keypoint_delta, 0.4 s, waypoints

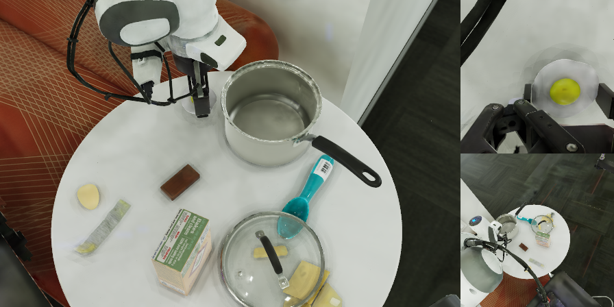R -58 838 623, 2 100 2, -15 -2 99, 70. Camera 875, 0 86 51, 100 0 0

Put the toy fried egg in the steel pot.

R501368492497498537492501453
